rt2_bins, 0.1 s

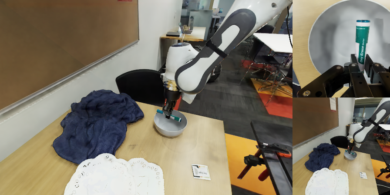R 575 -207 96, 2 -1 -100, 21 98 0, 17. Camera 513 346 566, 26 -79 -56, -95 -32 1

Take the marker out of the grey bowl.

0 130 138 129 128 128 135 255
